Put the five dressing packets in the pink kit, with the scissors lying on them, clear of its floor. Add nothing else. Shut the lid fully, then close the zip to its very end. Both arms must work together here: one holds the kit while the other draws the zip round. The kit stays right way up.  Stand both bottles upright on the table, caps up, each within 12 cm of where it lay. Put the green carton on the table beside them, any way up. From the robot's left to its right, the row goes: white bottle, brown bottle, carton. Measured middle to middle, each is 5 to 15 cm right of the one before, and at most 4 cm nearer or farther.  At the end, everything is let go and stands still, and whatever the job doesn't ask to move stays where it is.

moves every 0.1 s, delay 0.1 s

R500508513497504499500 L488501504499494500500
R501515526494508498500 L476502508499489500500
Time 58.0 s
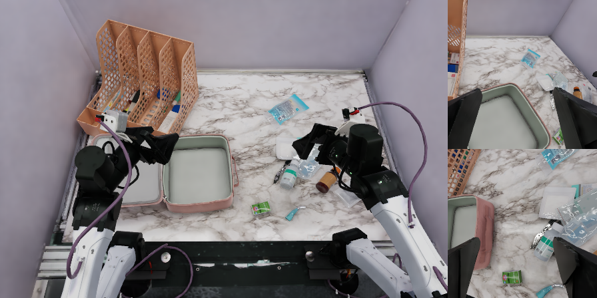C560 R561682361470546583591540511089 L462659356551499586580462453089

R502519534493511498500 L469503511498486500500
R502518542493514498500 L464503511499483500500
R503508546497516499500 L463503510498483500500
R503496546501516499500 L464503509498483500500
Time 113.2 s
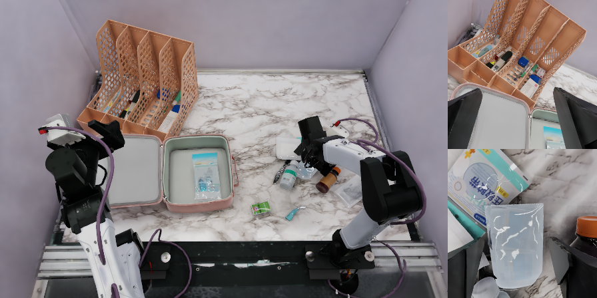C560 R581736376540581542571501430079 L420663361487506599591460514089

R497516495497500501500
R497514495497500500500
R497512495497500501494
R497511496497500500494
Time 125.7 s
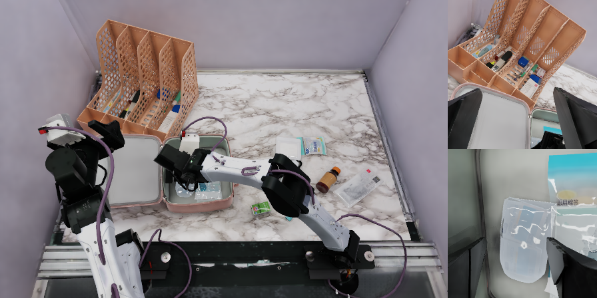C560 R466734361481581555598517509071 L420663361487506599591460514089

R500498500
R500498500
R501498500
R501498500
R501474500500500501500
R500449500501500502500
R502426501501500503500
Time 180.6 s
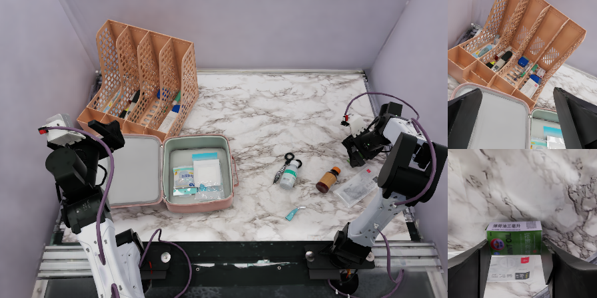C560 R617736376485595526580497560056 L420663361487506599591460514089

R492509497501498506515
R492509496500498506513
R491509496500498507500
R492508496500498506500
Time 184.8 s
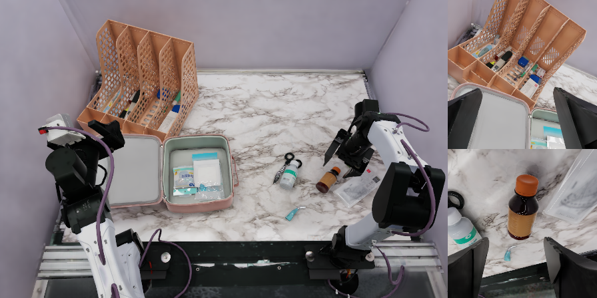C560 R591720359499600509580507440067 L420663361487506599591460514089

R500496489497511494500
R502495492498507494500
R504495493499504494500
R504495493499503494500
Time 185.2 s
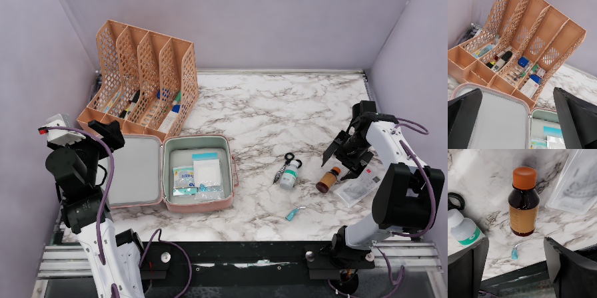C560 R590720358499600507575505434067 L420663361487506599591460514089

R505495493499502494500
R504496494499502494500
R504498495499501496500
R502500497
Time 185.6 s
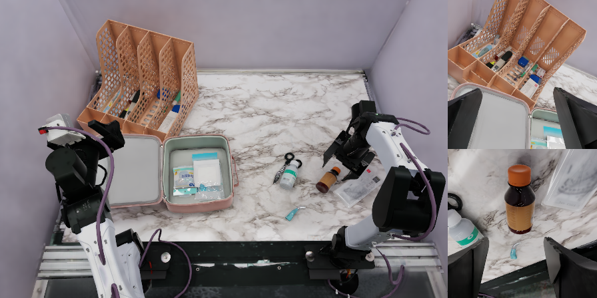C560 R591718357504600507574502433067 L420663361487506599591460514089

R501501499
hold
hold
hold
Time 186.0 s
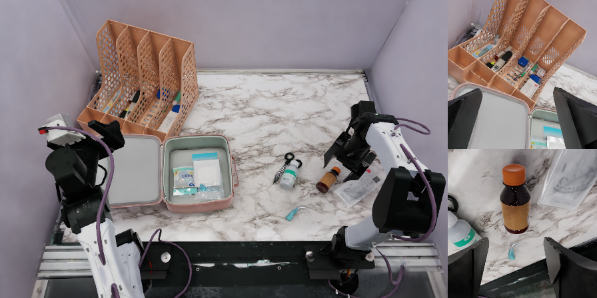C560 R591718356505600506574500433067 L420663361487506599591460514089

R499506501496500504500
R498512500492500508500
R497517500488500512500
R496519501486500515500
R497515504487499516500
R496512505488499516500
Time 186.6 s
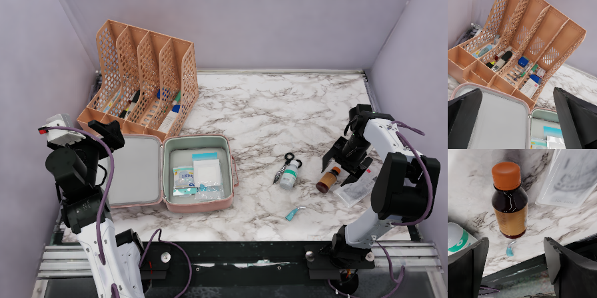C560 R591725354497599490573496432067 L420663361487506599591460514089

R496520505493498513500
R496530503496498510500
R497528503500498507500
R498526504501499505500
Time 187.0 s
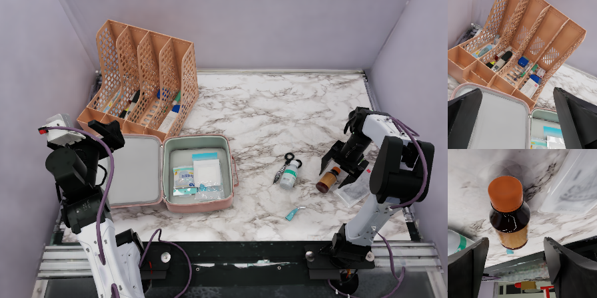C560 R590732354490598482574495433067 L420663361487506599591460514089

R499518506502499505500
R499513507503500504500
R499509505502499504500
R499507503501500504500
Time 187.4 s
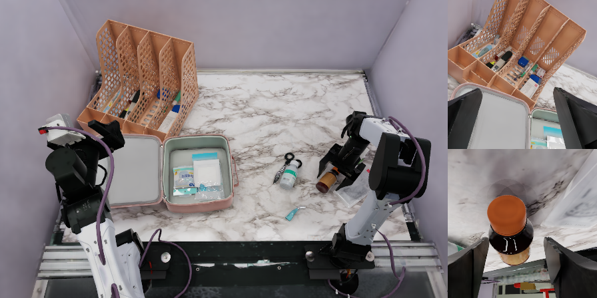C560 R590736355490598483574496433067 L420663361487506599591460514089

R499505503501500504494
R499505502501500505494
R498504502500499505488
R498504501500500505488
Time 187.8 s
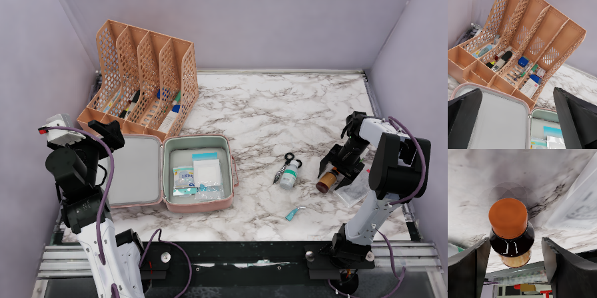C560 R590736355489598484574497433059 L420663361487506599591460514089

R499504501500499504488
R499502502501500502488
R499501502501499501488
R500500500500500500488
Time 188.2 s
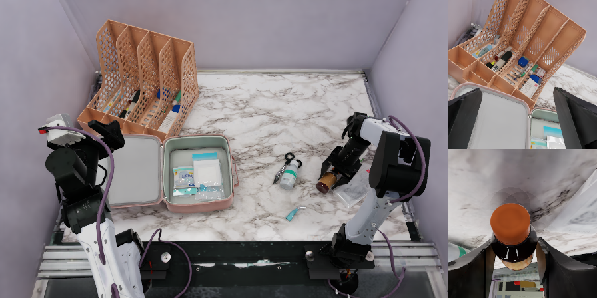C560 R590737355486598484574499433045 L420663361487506599591460514089

R500500500500500500488
R500500500500500500494
R500500500500500500494
R500488500501500500494
